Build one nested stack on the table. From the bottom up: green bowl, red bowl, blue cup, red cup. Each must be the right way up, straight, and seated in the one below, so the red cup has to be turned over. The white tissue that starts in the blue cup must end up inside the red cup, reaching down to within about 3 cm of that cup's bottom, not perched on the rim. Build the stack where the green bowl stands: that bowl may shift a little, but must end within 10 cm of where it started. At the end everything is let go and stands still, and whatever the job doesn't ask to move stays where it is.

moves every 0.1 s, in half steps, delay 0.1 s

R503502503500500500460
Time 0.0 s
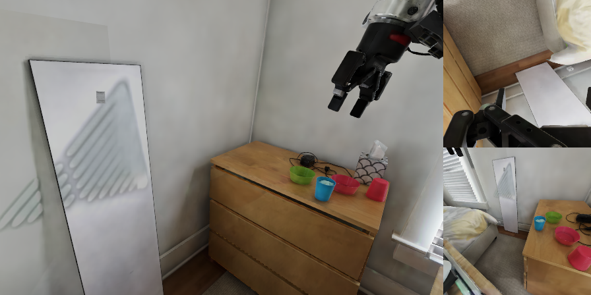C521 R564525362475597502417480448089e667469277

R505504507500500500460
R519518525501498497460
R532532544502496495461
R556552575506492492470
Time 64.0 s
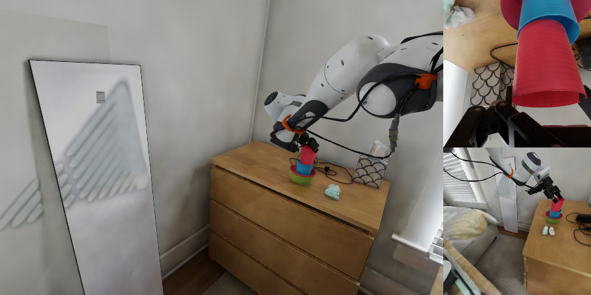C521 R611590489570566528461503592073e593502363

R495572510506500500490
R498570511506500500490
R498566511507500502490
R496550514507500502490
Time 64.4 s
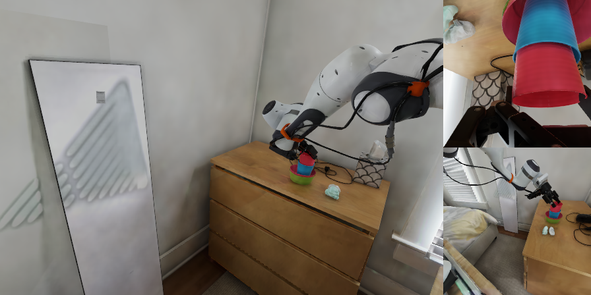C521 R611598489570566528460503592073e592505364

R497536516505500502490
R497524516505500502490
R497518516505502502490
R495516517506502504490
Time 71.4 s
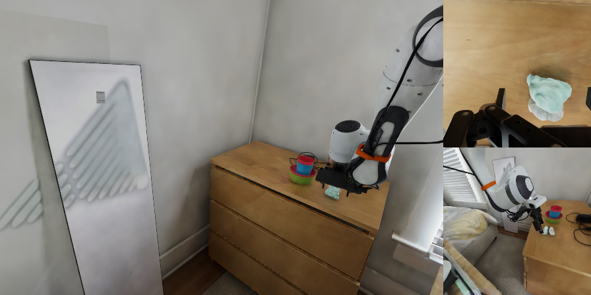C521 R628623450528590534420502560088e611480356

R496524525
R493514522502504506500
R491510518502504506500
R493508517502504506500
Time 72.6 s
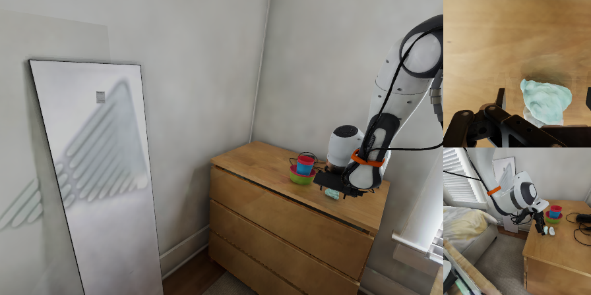C521 R628627454526590535421499562088e610484361

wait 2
R499498498499500498460
R499498498499500498460
R499498498499500498460
R499498498499500498460
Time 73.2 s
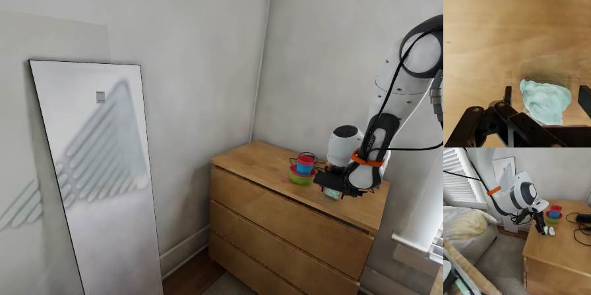C521 R628627454526590535421499561070e610484361

R499498498499500498460
R499498498499500498460
R501498497499500498460
R502498499499500498463
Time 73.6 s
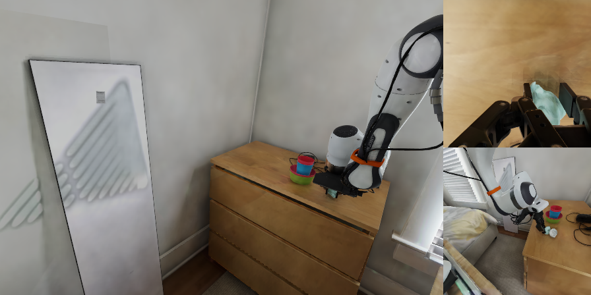C521 R628627454526590535421499561032e610484361

R504498499499500498473
R506498498499500498482
R506498498499500498492
R506498498
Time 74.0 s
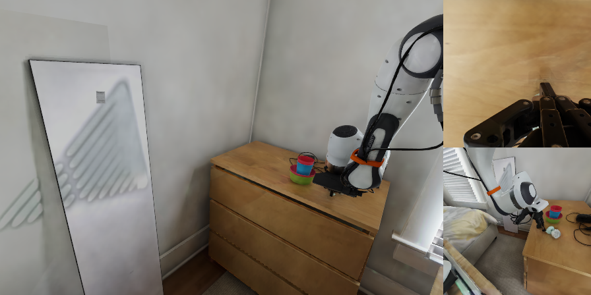C521 R628627454526590535421499561000e610484360

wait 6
R499496498
R499490498
R499464498
R499438498
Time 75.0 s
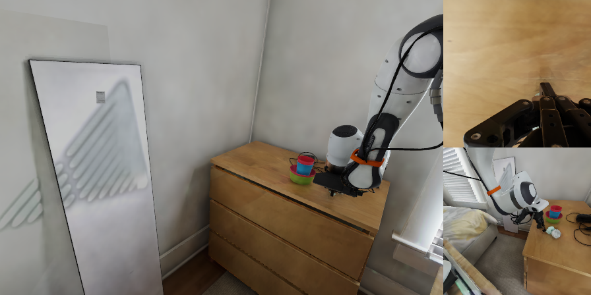C521 R628626454527590534421500561000e610484360

R494394506495486491500
R491360510492474484500
R480342522481446464500
R472336535471424449500
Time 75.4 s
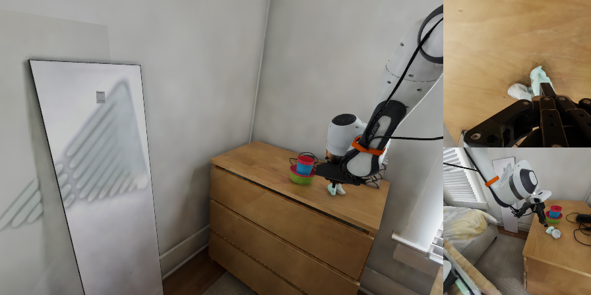C521 R628614456531589534417508555000e614478355

R465360551459404432500
R460386561451392422500
R460418572440386415500
R458440579434386411500
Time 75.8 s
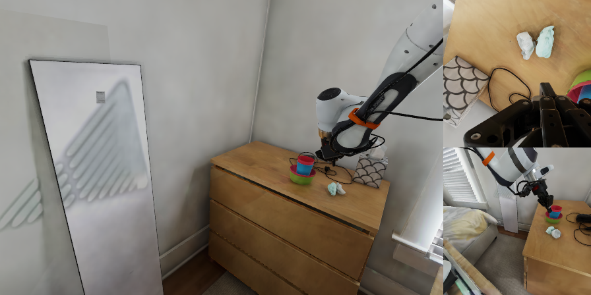C521 R624593462544584533410544506000e619471347

R459452587427388409500
R459460595420392407500
R461464599414398407500
R459466601410402407500
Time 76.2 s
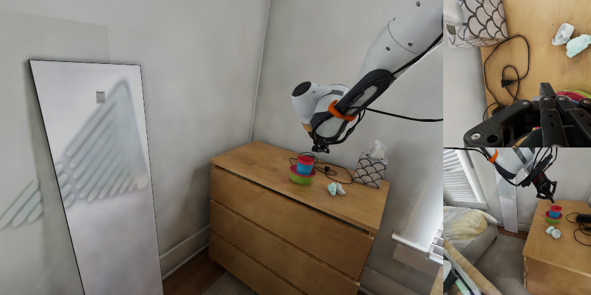C521 R619583470561572533453566442000e613475351

R458484604405408411500
R458500604401414412500
R464528596411430423500
R470550589421444433500
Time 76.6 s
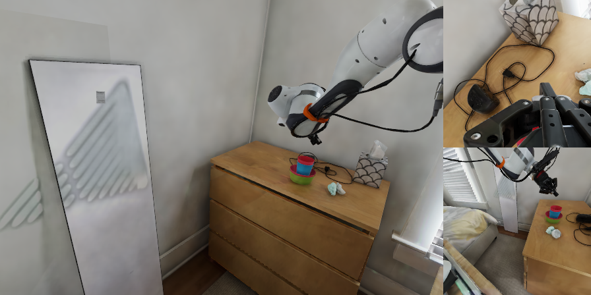C521 R613577480575557533515534407000e605486358

R479552571445462454500
R485546558464476470500
R493530545482488485500
R496516536492494494500
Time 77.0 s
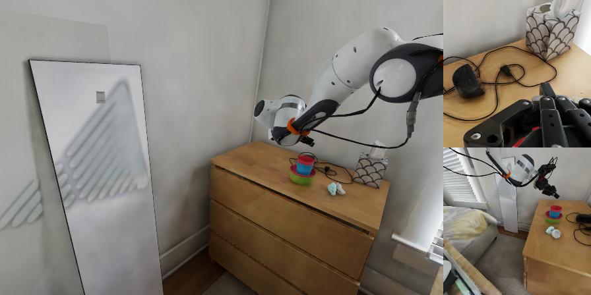C521 R610583486582547533537499407000e599498365

R495510529
R495510523
R497512520
R496516518
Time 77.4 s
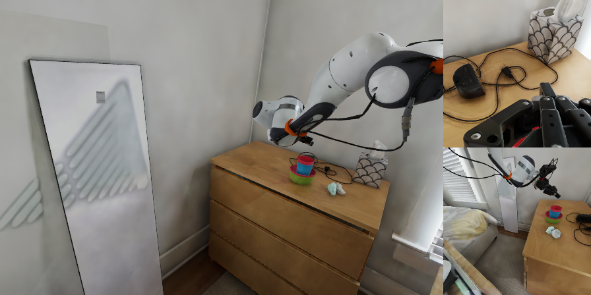C521 R610582488583546533539496408000e598501366

R499514515
R500512513
R498506507
R497502503
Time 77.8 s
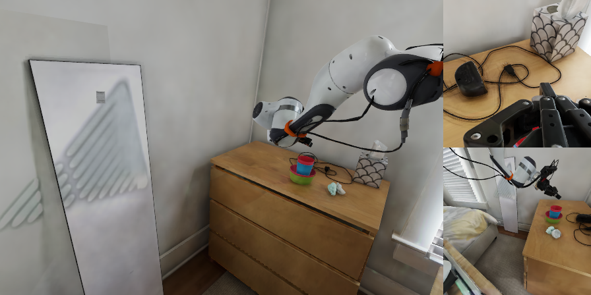C521 R610584490582547533539496408000e599502368

R496498501
R497498499
hold
hold
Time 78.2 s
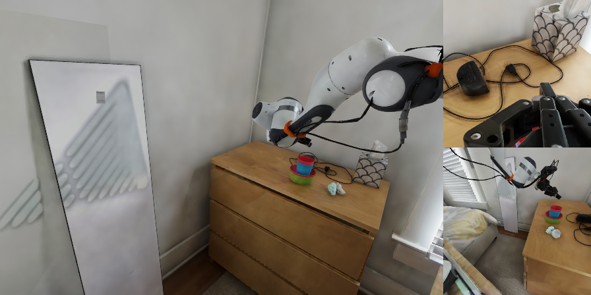C521 R609585490582547533539497408000e599503368

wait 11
R502500495501500502540
R505502490499500504540
R517508471498504518540
R528514454496508531540
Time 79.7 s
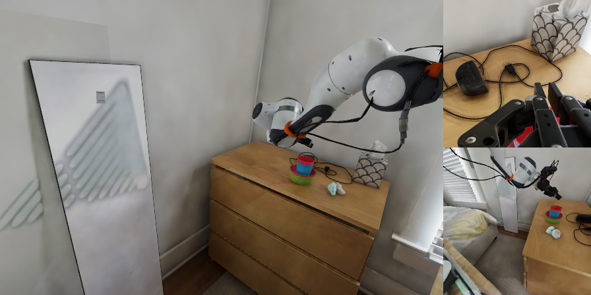C521 R610585490582547533539496408017e600502368

R547530422492516554540
R564542394487524572540
R573566377485530584540
R575580365484534586540
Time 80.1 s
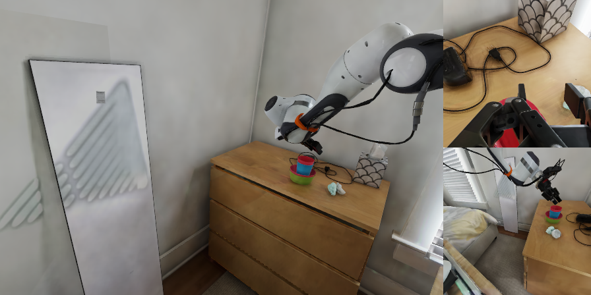C521 R617590481572565524533499406053e606493366

R560598375484530574531
R542610392486524562522
R516604426492516543513
R499594454495510529500
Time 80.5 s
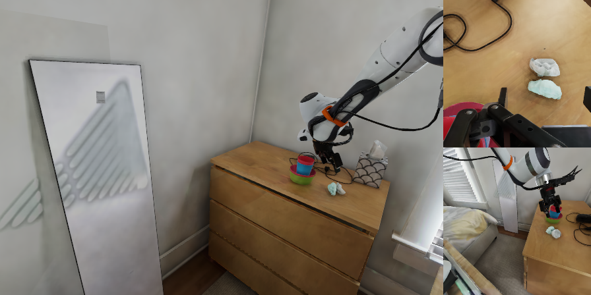C521 R629605465549587509518500402087e620482363

R488562477498506518500
R483540495500504513500
R485520505501504508500
R489510510503504508500
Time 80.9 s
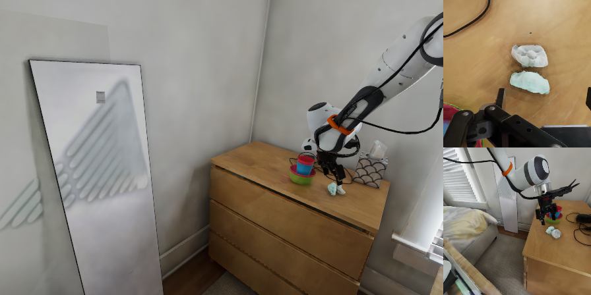C521 R629614460543590506517498401089e622482364

R491508512503504508500
R493506511503504508500
R493506511503504508500
R495506510502504506500
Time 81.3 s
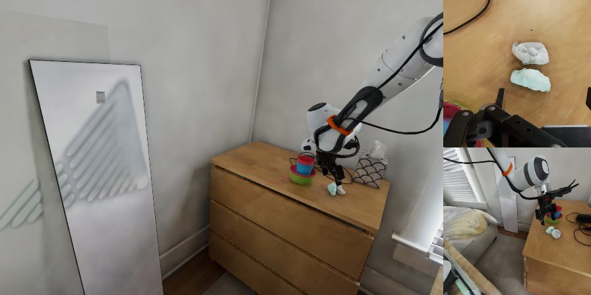C521 R628614460542590506516499401089e622483364

R499506509
R498504507
R498502507
R498500505
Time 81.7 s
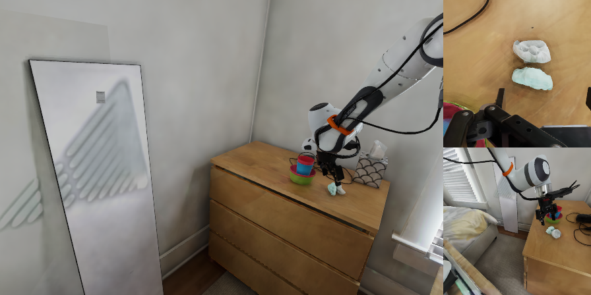C521 R628615460540591506515500401089e622483364

R498500505
hold
hold
hold
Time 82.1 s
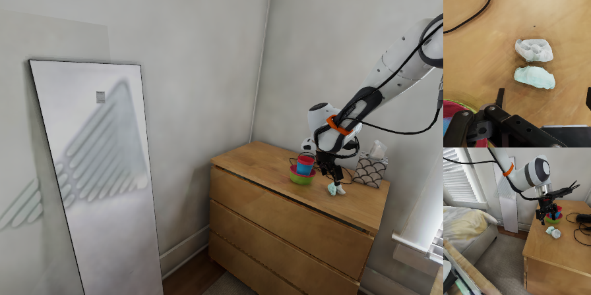C521 R628615461540591506515500401089e622483365

hold
hold
R504498499497502503500
R504498501498502507500
R508498506497504520500
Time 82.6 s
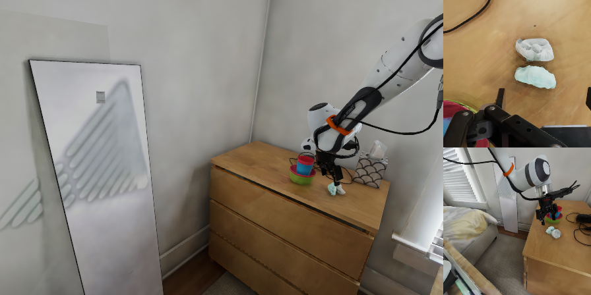C521 R628616461540592506514500401089e623483365

R510500509494506532500
R510500511496504531500
R512500511499502526500
R506512504501500515500
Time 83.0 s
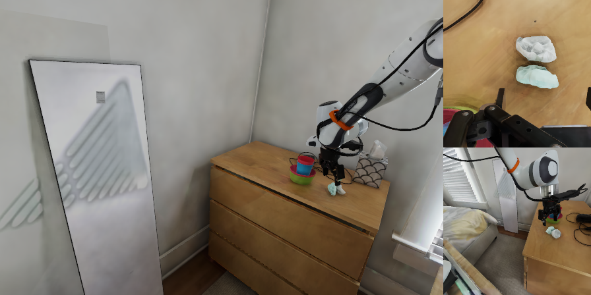C521 R630616462528596502511499401089e627484366

R500526500501498508500
R499544496
R501558496
R506562498
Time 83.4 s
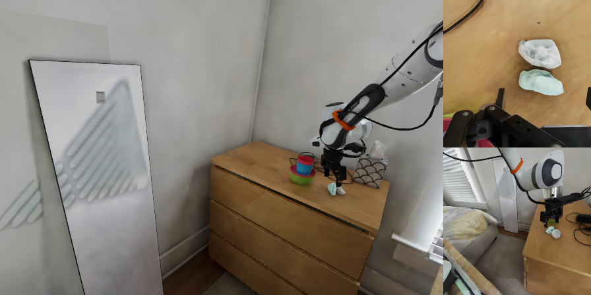C521 R631619463523597502510499401089e630485368

R508556499
R507540502
R506522504
R502508506
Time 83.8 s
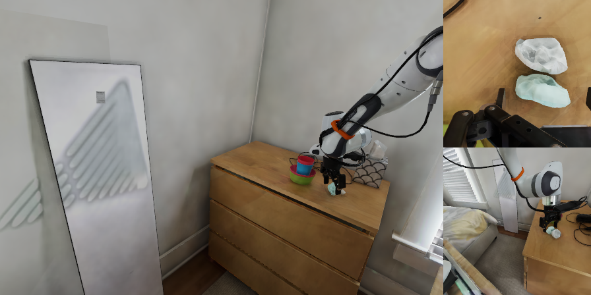C521 R632628462523597501510499401089e629488371

R500502506
R500500506
R499500504
hold
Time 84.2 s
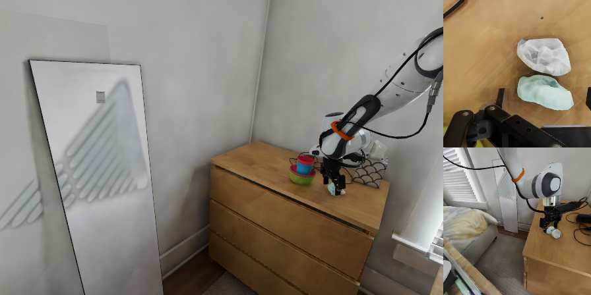C521 R632628463522597502510499401089e630489372

hold
hold
hold
hold
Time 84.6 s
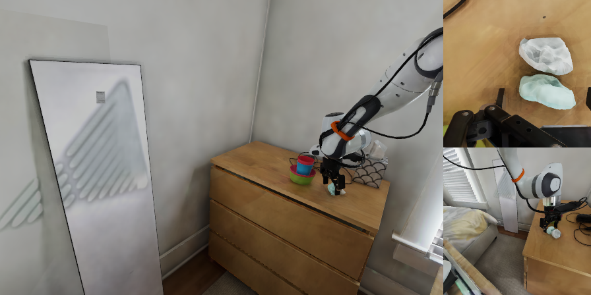C521 R632628463522597502511500401089e630489372

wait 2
R500500500504518499460
R498502501508536499460
R498502501508534499460
R496502501506524500460
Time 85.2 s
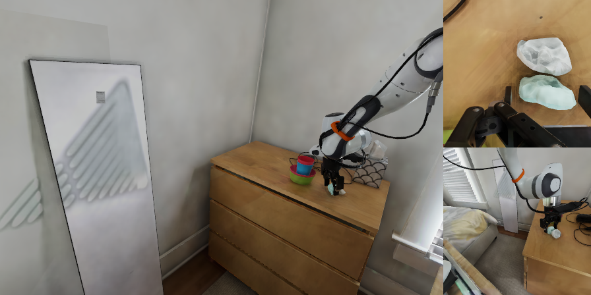C521 R632628463522597502504501400071e629489372

R494502500502514499460
R496500499502510499460
R496500499502510499460
R496500499502508499460
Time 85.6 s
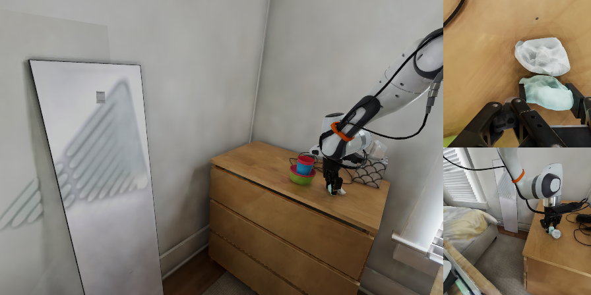C521 R632629463523597503499503400049e629489372

R494500500500506500460
R496500499
hold
hold
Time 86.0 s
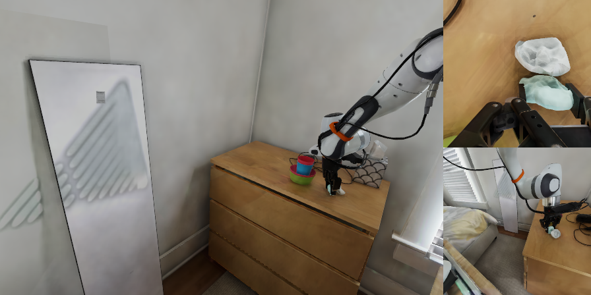C521 R631629463523597502496503400049e628489372

hold
hold
hold
hold
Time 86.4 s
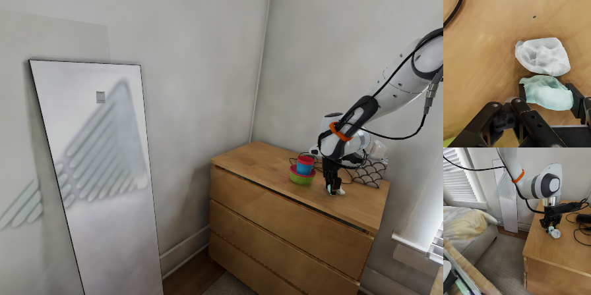C521 R632629464523597503496504400049e628489372

hold
R499496498
R499492498
R499468498
R499444496
R496404499505512496490
R492370501511522494490
R484348508530550489490
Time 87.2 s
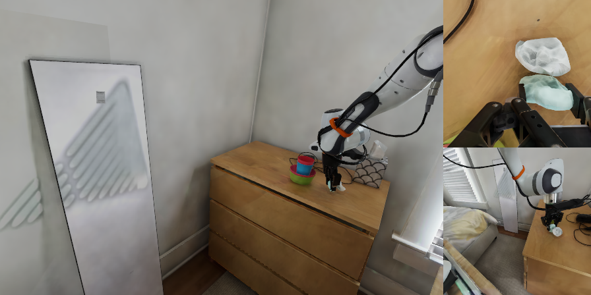C521 R631623466523597503493505400048e628487370

R477340514545574484490
R476368515557586482490
R480412503550574486490
R484440502553574488490
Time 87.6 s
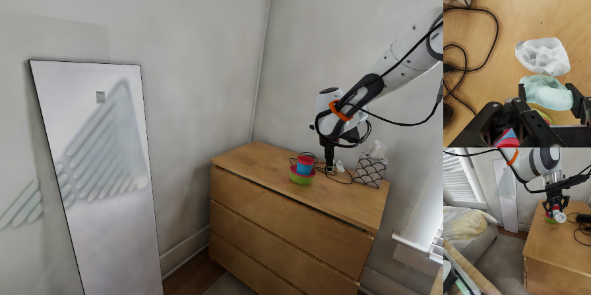C521 R627601472532593515461528412048e623480362

R495462498543562491490
R496466508553566494490
R496474508548556498490
R493476515558562496490
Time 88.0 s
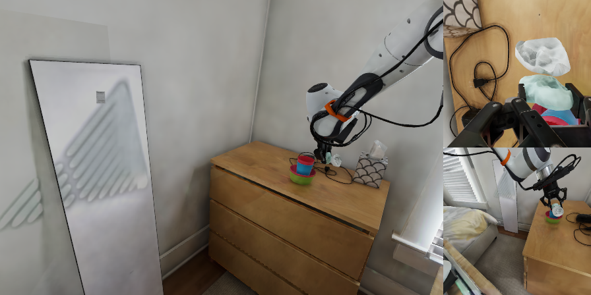C521 R623594475543587525436549441048e616479357

R493484515552552498490
R489484523562556501490
R489486523556546502490
R486482533567554504490
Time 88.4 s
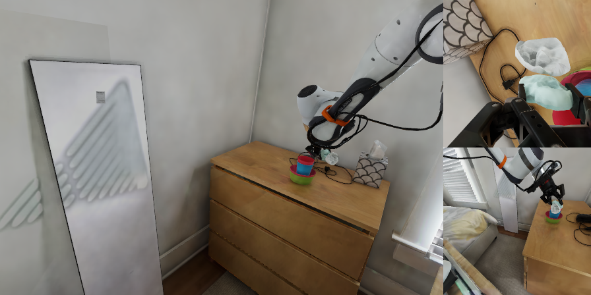C521 R621591477552579534423560479048e610480355

R488484532559544505490
R484480540570548507490
R489484536561538506490
R487480541575546507490
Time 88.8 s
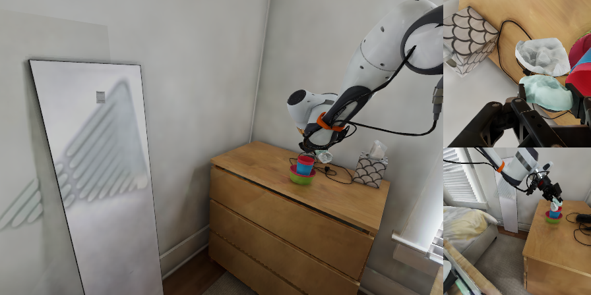C521 R618587481559569542420557519048e602483353

R489484534562536508490
R486480539576540511490
R492484532560530508490
R489478540579538512490
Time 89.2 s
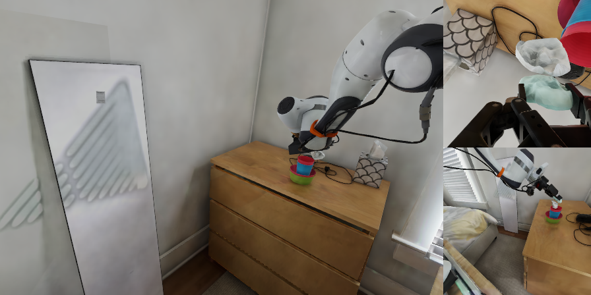C521 R614584485565557551425538554048e593489351

R489490540582536516490
R489500540586536514490
R496514531564524507490
R502522523543514502490
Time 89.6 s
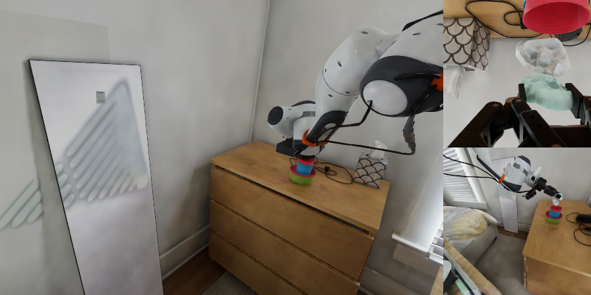C521 R610582490569543558435504576048e584497350

R512518515523508498490
R519508510509504497490
R521502505
R520500502
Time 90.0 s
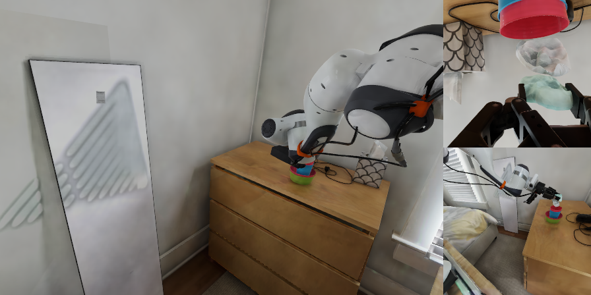C521 R608584492571535561438492578048e579505350

R519502500
R518506498
R518506498
R515508499
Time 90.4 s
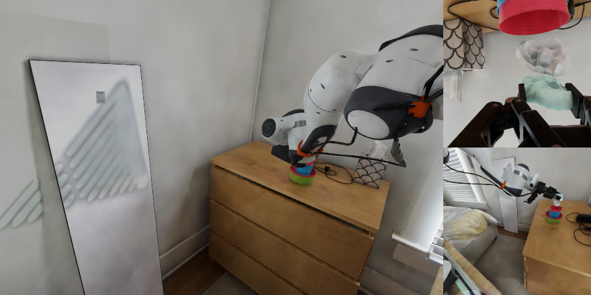C521 R609584493572535560438492578048e579505350

R510506499
R505506496
R501506496
R498506494
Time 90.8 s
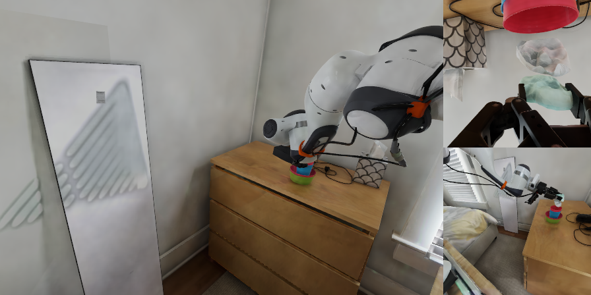C521 R611584493573534560439493579048e579506351

R499504496
R499500496
hold
hold
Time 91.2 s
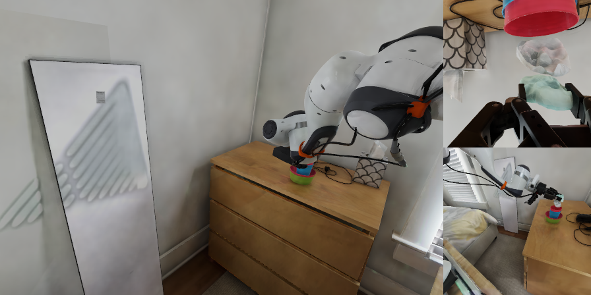C521 R611585493572534560438493578048e580506351

hold
hold
hold
hold
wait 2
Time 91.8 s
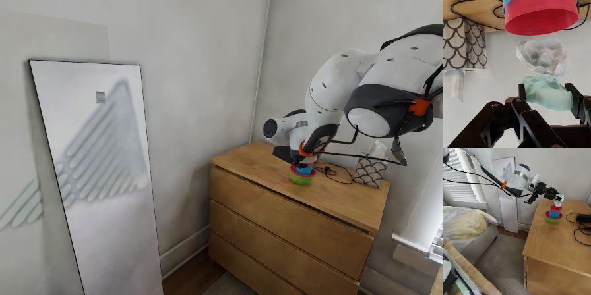C521 R611584492572535560438493579048e580505351

hold
hold
R500500500506500500490
R498500501510500499490
R497504499518500498490
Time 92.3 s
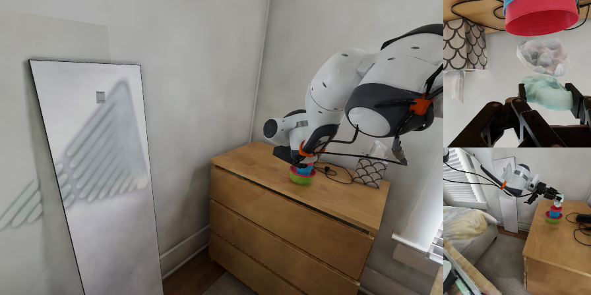C521 R611584492572535560439492579048e580505351

R493506498524500496490
R493514498521500495490
R492518503517498494490
R496520506513498493490
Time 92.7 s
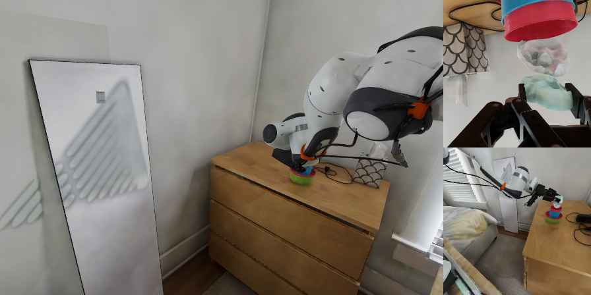C521 R611587491572532561440486579048e579506350

R499520509510498492490
R497524510508496493490
R495532510508496493490
R491536512507496495490
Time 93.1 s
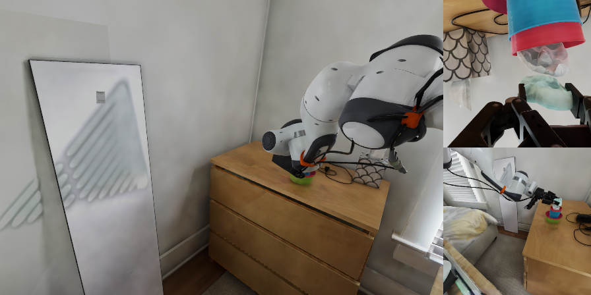C521 R612591490573530561440485579048e577510350

R489540512507496495490
R488530513505496496490
R487522517506494498490
R488512519506496498490
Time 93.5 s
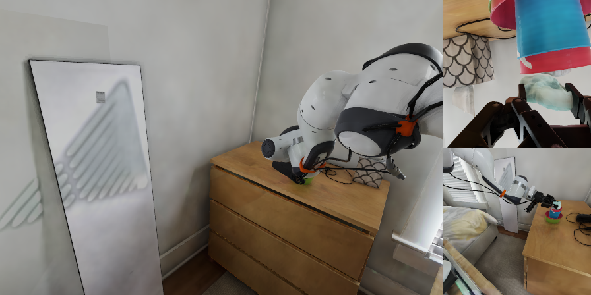C521 R612596489574528561440486579048e576513350

R488506519506496498490
R488502519506496498490
R488502519506496498490
R488502519506496498490
R488502519506496498490
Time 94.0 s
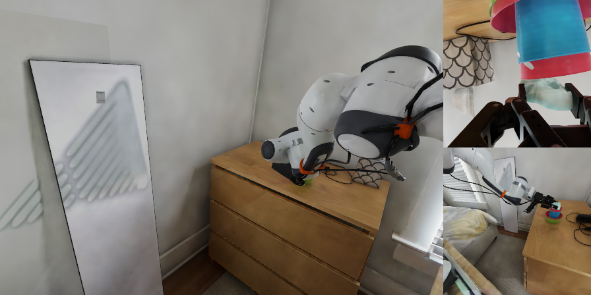C521 R612597489574528562440485579048e575514350

R491502518
R496500514
R499498509
R499498503
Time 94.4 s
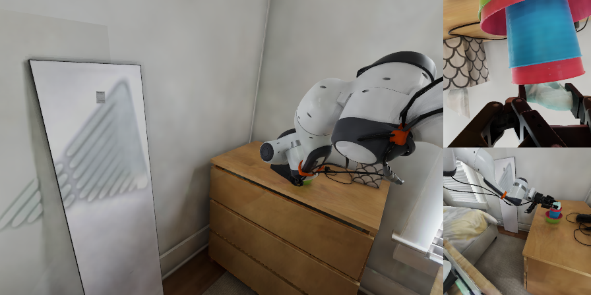C521 R610598491573526563438485577048e574517351

hold
R499496496
R501498496
R502498495
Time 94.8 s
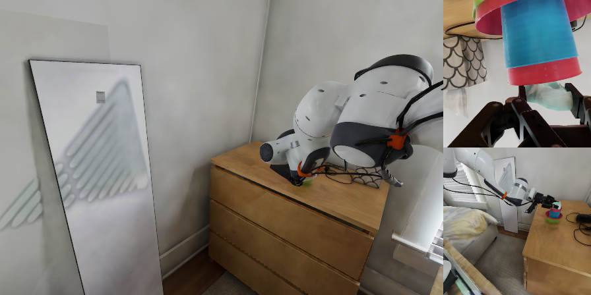C521 R610597492573525564438484577048e574518351

R502500495
R502502495
R502502495
R502502495
R502502495
R502502495
R502500495
R501500496
hold
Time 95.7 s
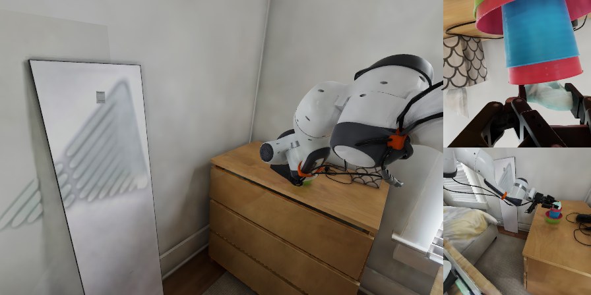C521 R610597492573525564438484577047e574518351

hold
hold
R501498497498500501540
R501498497498500501540
R502498499498500501540
